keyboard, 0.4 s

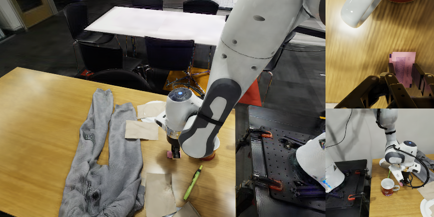R 55 681 386, 1 100 0, 3 0 -100, 33. Camera 696, 0 72 69, 100 -1 0

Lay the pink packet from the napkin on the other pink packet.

> x33
